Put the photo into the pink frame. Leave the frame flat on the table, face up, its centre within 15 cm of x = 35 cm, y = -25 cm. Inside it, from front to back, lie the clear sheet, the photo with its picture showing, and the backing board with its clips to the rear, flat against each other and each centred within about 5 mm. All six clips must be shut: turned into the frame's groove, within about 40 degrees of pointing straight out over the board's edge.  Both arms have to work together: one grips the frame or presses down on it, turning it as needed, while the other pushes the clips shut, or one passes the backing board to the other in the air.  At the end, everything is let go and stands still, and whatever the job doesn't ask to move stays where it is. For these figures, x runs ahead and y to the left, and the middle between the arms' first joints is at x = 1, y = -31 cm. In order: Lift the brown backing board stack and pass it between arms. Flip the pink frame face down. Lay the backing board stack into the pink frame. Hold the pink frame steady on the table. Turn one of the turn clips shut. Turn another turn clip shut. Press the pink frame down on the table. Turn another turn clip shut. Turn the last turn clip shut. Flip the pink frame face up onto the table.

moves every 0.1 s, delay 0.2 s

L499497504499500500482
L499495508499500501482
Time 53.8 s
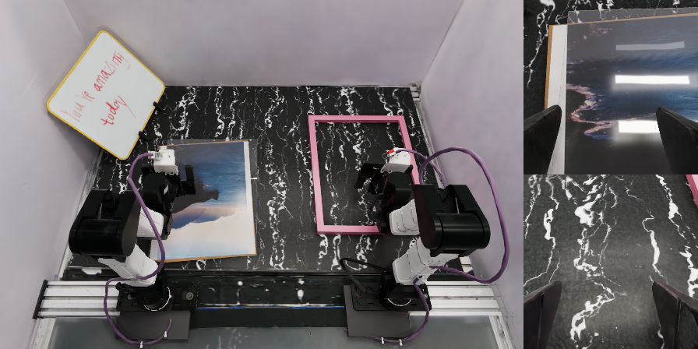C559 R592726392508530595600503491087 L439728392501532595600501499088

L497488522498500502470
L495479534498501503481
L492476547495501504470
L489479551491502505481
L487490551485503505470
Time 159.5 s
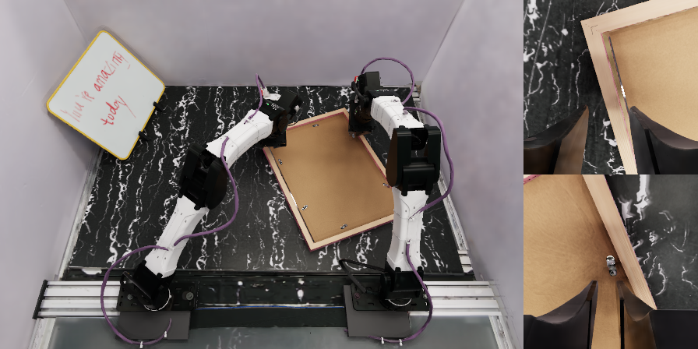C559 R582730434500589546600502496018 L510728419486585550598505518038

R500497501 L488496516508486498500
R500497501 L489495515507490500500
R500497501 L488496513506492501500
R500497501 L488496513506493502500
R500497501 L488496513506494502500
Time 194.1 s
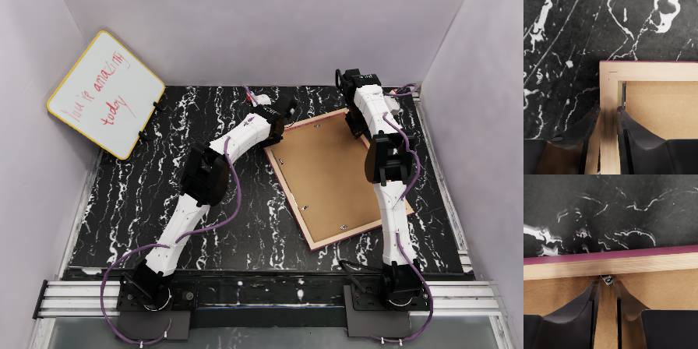C559 R587733433545588512527499404015 L507735426480581555593498536014

R495479505505498502500 L499502499
R495479506505498502500 L500502499
R495480506505499502500 L500502499
R495480506505499502500
R496483505504499502500
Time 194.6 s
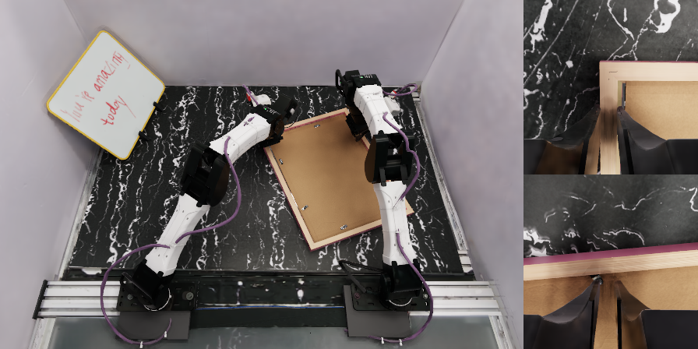C559 R587733432545589511527497404015 L507735426480581555593498536014

R497487502503499502500 L499502499
R497492501
R497497500 L499502499
R498505498
R499510497 L499502499
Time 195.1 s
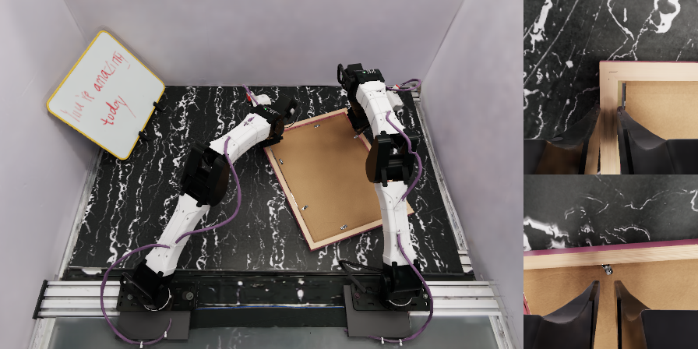C559 R587726434544588516528504404015 L507735426480581555593498536014

R499511497 L499502499
R499507499 L499502499
R500505501
R500504501
R500502501 L500502499
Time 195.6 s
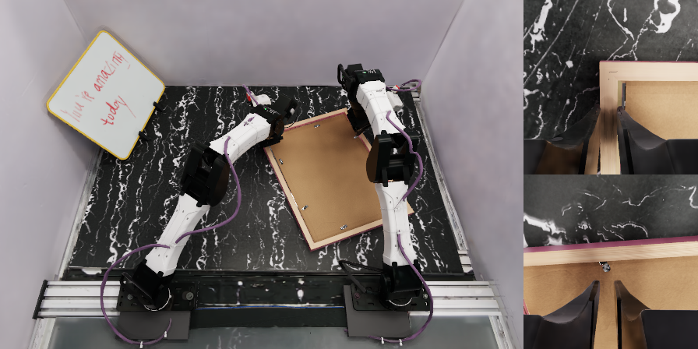C559 R586727432543589514528502404015 L507735426480581555593498536014

R500502501 L499502499
R500502501 L499502499
R501502500
L500502499
R501502500 L500502499
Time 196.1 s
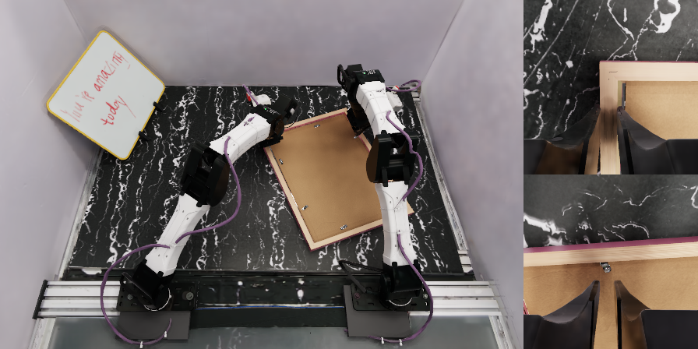C559 R586727433543589515528502404015 L507735426480581555593498536014

R500502500 L500502499
R500502499 L499502499
hold
R501502499 L499502499
R503498496500502501500
R505494493501504501500 L499502499
R511485483503510503500 L499502499
R517469476507516506500 L499502499
R525457466511524508500
R529454461514529509500 L499502499
R528468452512532508500 L500502499
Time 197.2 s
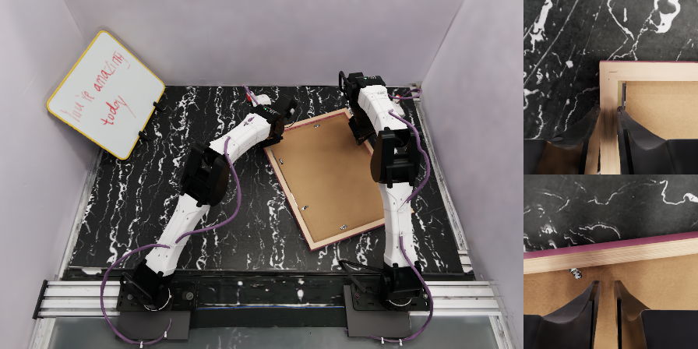C559 R590728423542590506519498402015 L507735426480581555593498536014

R523485446508532508500 L500502499
R517504444504530508505
R513515443502529507505 L499502499
R510521450501525506500 L499502500
R507522458501522505500 L499502500
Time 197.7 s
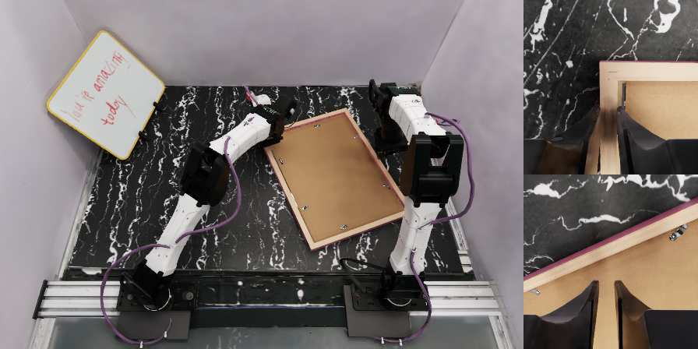C559 R600723399537593496484502401019 L507735426480581555593498536014

R504516474503517504500
R502512484503513503500 L500502499
R501504495504509502500 L500502499
R501499500504506501500
R501496501503504501500 L499502499
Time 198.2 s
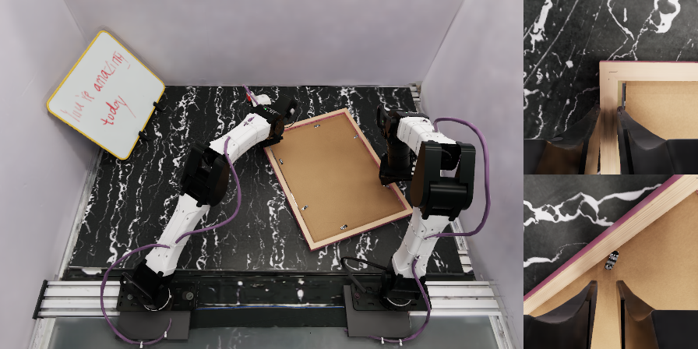C559 R602731386532594488467499406019 L507735426480581555593498536014

R501495499502504501500
R501496498501504501500 L499502500
R501496497501504501500
R500496497 L500502499
R500497497
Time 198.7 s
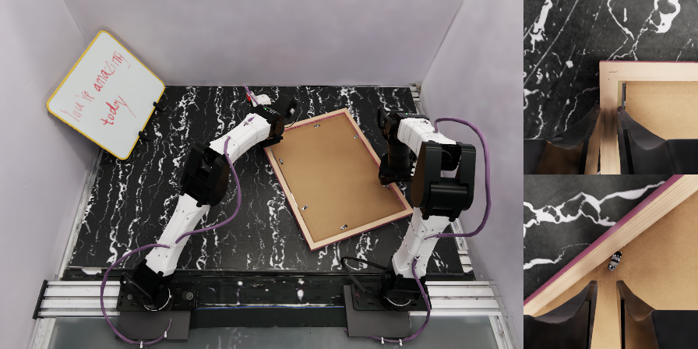C559 R602731387531594490465502406019 L507735426480581555593498536014

R499499497 L500502499
R500501496 L499502499
R500501496 L499502500
R500501497 L499502500
R500501498
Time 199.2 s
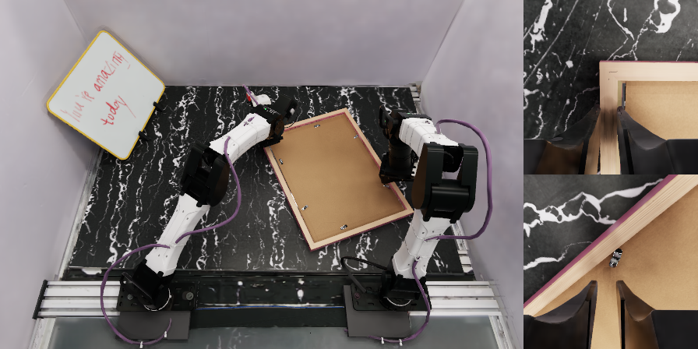C559 R602730387531595490463502407019 L507735426480581555593498536014

hold
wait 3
R501504498500503499500
R502506496499508499500
R503509494499512499500
R504509495499514500500
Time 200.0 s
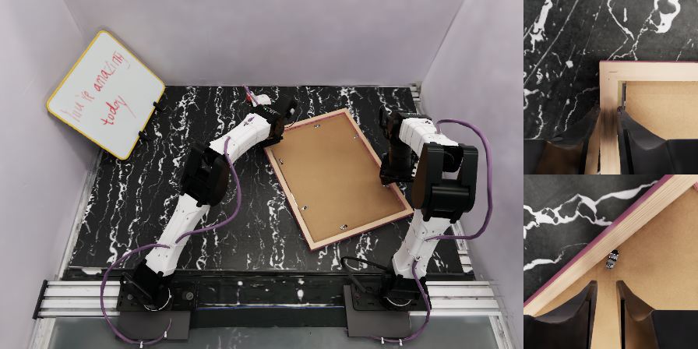C559 R602730386531595489461501408019 L507735426480581555593498536014

R503512495499511500500
R502514496498507500500
R500517497498504500500
R499517500 L500502499
R499517501
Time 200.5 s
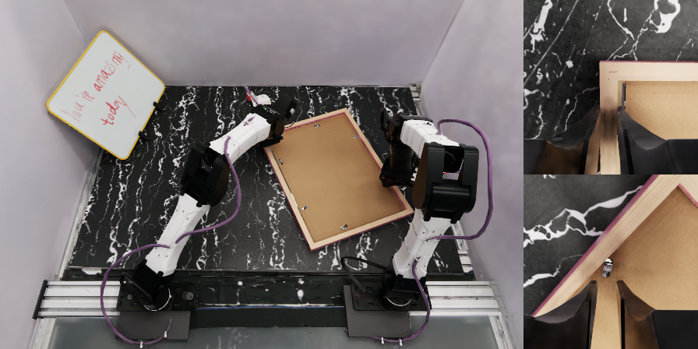C559 R604731384530594485451502413019 L507735426480581555593498536014

R499514503
R499511503
R500509504 L499502499
R499509503 L499502499
R499509503
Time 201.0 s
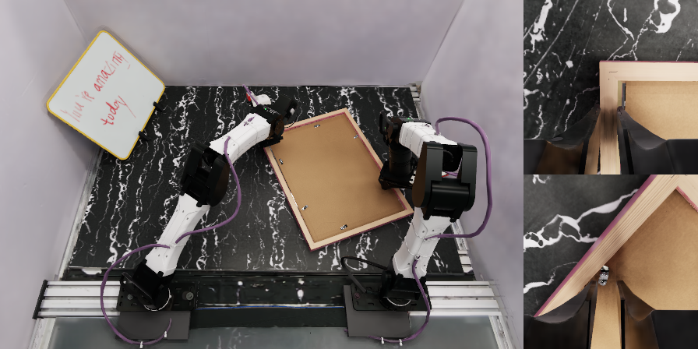C559 R604734384530594485450501413019 L507735426480581555593498536014

R499509502 L499502499
R499508502
R500505502 L499502499
R500504502 L499502499
R500504502
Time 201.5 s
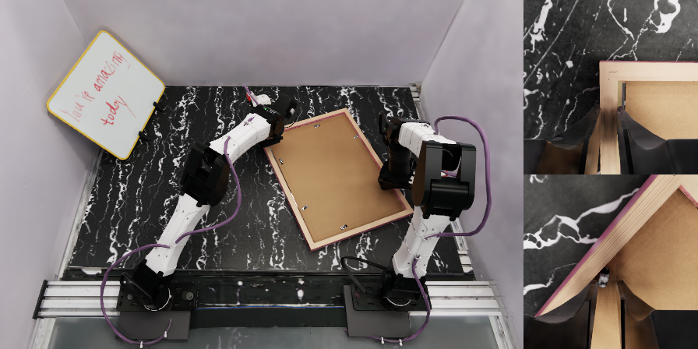C559 R603735384529594484450501413019 L507735426480581555593498536014

R500504502 L499502499
R500504502
R500504501
R501504501
R501504501
R501504501 L500502499
R500504501
R500504501
R500504501499500500486
R500504501499500500486 L499502499
R500504500499500500490 L499502499
R500504497 L499502499
R500504497
R500504497 L499502499
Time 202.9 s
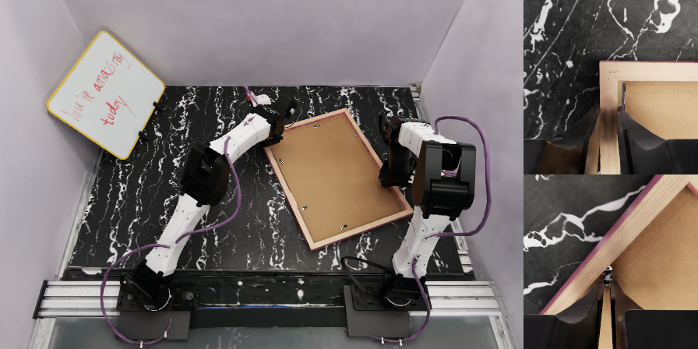C559 R604735385530594486450502414008 L507735426480581555593498536014

R501504499498493500500
R502504500498486500500 L500502499
R504504501498479500500 L500502499
R505504502498475499500 L500502499
R505503502499473499500
R505503502500473499500
R505503503500472499500 L499502499
R505503503500472499500 L499502499
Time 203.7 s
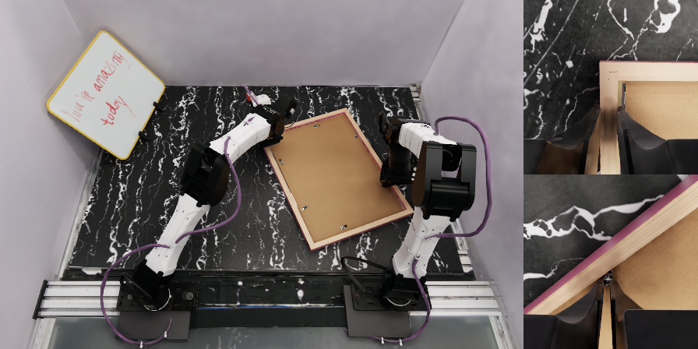C559 R604735385532594491472501404008 L507735426480581555593498536014

R505503504500472498500 L499502499
R505503504500472498500
R504503504501472498500 L499502499
R504503504501472498500 L499502499
R504503505501472498500 L499502499
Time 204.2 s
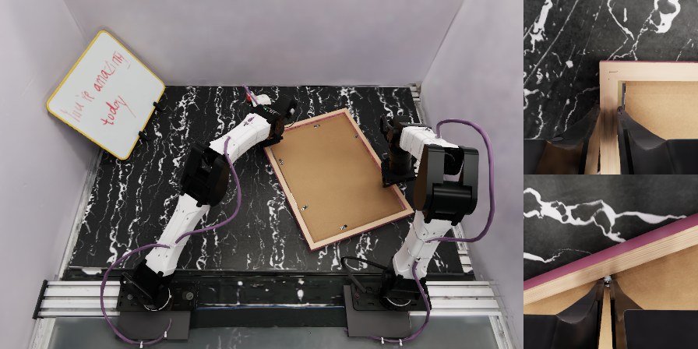C559 R604735386532595501501500400007 L507735426480581555593498536014

R504503505501472498500 L499502499
R504503505501472498500
R503502505501473498500
R503502505501479499500 L500502499
R504503504501486499500 L500502499
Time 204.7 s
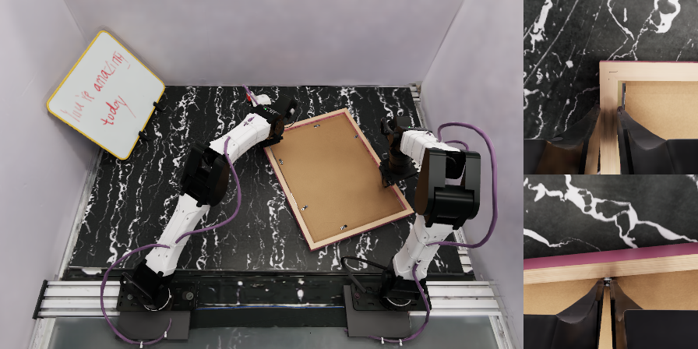C559 R603735387531594509528500404007 L507735426480581555593498536014

R504502504502492499500
R504502503502495500500 L499502499
R504502503502497500518 L499502500
R504502503502498500518 L499502499
R504502502502498499514 L499502499
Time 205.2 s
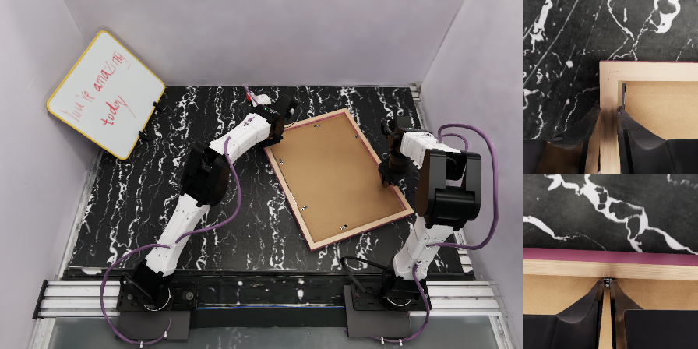C559 R603735387530595513541500409010 L507735426480581555593498536014

R507503496 L500502499
R507503496 L499502499
R507503496
R507503496 L499502499
R507497496 L499502499
R506491495 L499502499
R506481495 L499502499
R505470495
R505471496 L500502499
R506471499501499497500
R506472506504499497500
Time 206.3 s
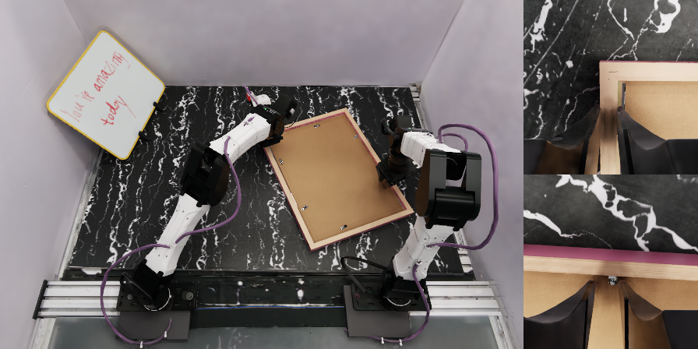C559 R602734386528595511541499409024 L507735426480581555593498536015

R507472509506499497500
R507472511507499497500 L499502500
R507473511507499497500 L499502500
R506475511507498497500
R505483507504499497500
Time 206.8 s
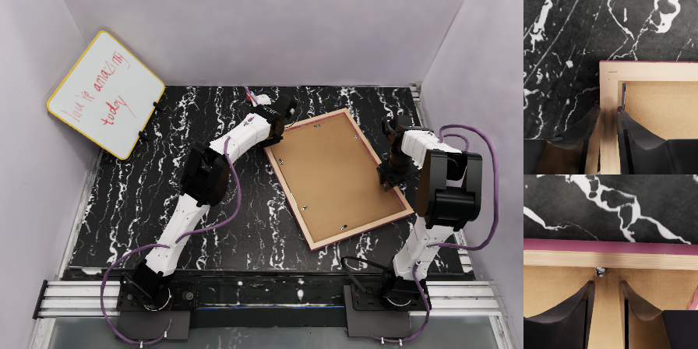C559 R602732386528595511541499409024 L507735426480581555593498536014

R503495501 L500502499
R502503498
R501505497
R500505498
R500505499 L499502499
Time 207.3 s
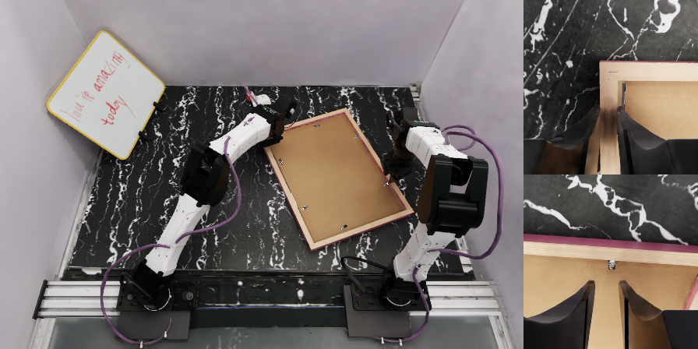C559 R604726388530594516542502409024 L507735426480581555593498536014

R500505499 L499502500
R500505499 L499502499
R499504499
R500504499 L499502499
R499503499 L499502499
R499501500
hold
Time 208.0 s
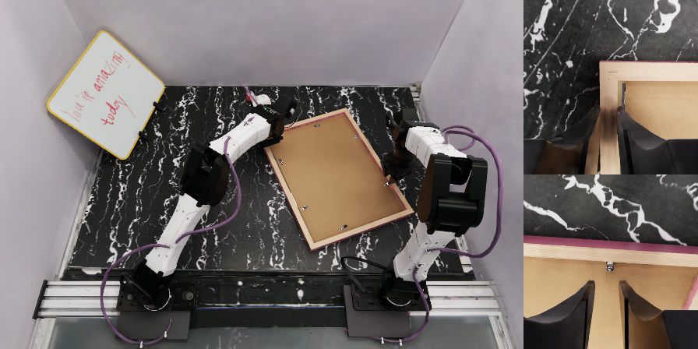C559 R604727387530594515542501409024 L507735426480581555593498536014

L499502499
R498500498499497500500
R496499497499494501500
R490496492496485501500
R484494487494477502500
R478491481491468503500 L500502499
R472489476490461505500 L500502499
R468488474489456506500
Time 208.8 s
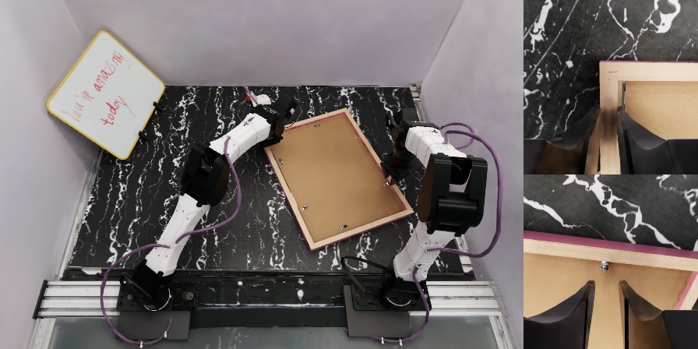C559 R604727386529595514554495416024 L507735426480581555593498536015

R468489472489454506500 L499502500
R470491472489453506495 L499502499
R471493471489452507495
R472493471490452507500 L500502499
R473493473491452508500
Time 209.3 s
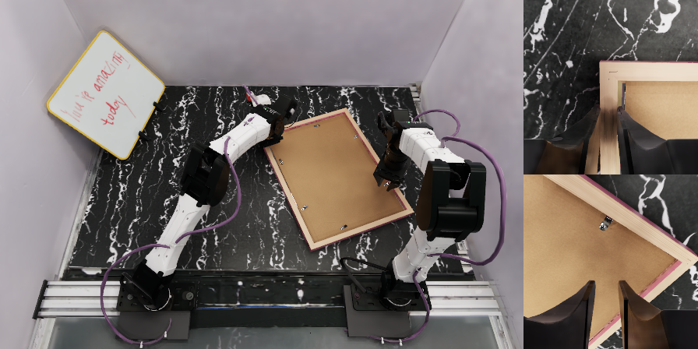C559 R595724378519597513588489453020 L507735426480581555593498536014

R473493474492452508500 L499502499
R474494475493452508500
R475495475494452508500 L499502500
R476496475494452509500 L499502499
R476496476495452509500 L499502499
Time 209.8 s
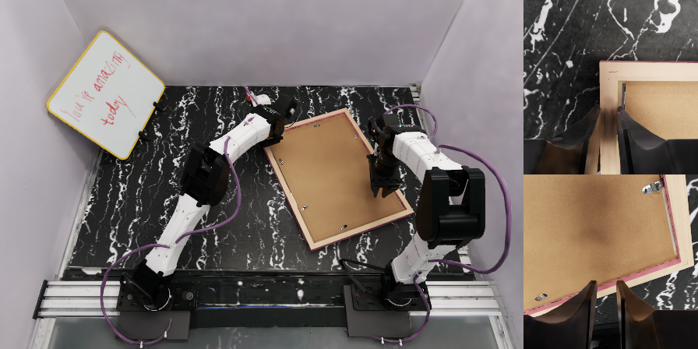C559 R589723371508599509599491506020 L507735426480581555593498536014

R476497478495452510500
R475498478496451510500
R475498479496451511500
R475498478497452512500 L499502499
R475498478497452512500 L499502499
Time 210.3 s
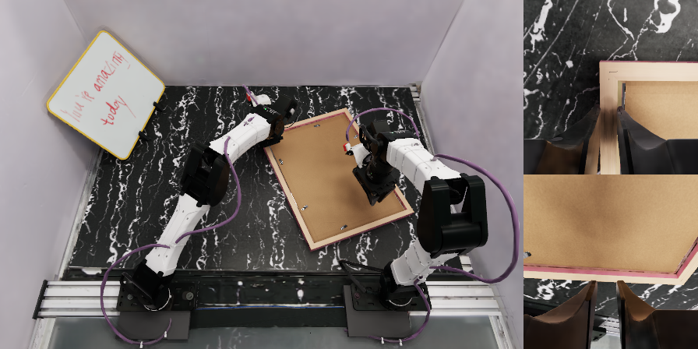C559 R584723365498600505582498557020 L507735426480581555593498536014

R474499478498452513500 L499502499
R473500478498452513500
R472502478498452514500 L500502499
R471502478499452514500 L500502499
R471503478499452515500
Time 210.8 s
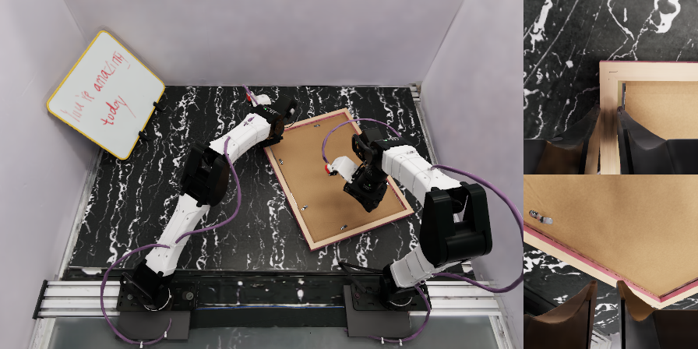C559 R579723360489599499541505591020 L507735426480581555593498536014

R470504477500452516500
R469506476500453517500
R468509475500453517500 L499502499
R468510476500456517500
R469511478501459517500
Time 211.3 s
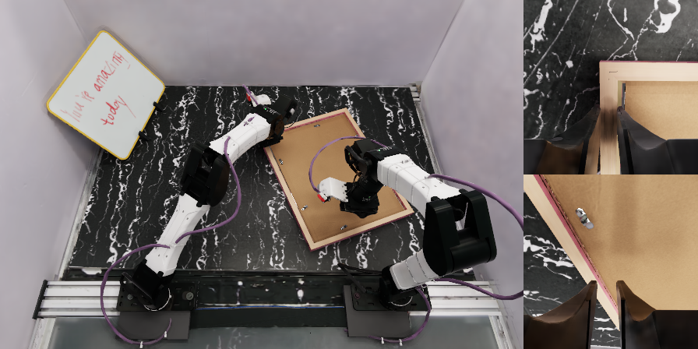C559 R573726355481598491488507599020 L507735426480581555593498536014

R473509483501468516500 L499502499
R476506487501476514500
R480502491501485512500 L499502499
R483500492500491510500 L499502499
R485499491499494509500
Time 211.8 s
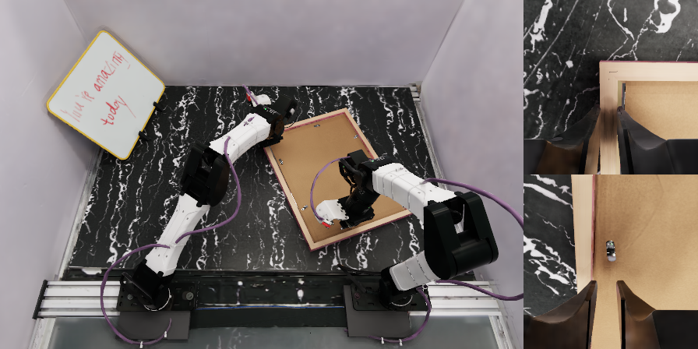C559 R568730351477596485454503589020 L507735426480581555593498536014

R486498490498496508500 L500502499
R487498490498497508500 L499502499
R487498489498498507500 L499502499
R489498490498498507500 L499502499
R491498493498499505500 L500502499
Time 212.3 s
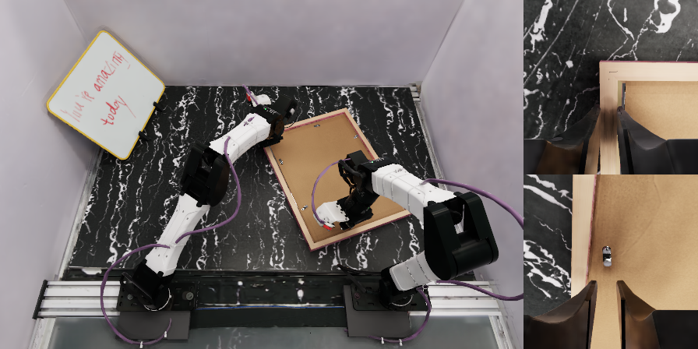C559 R567730351474595484450501587020 L507735426480581555593498536014

R495499496498500503500
R498500497 L499502499
hold
L499502499
L499502499
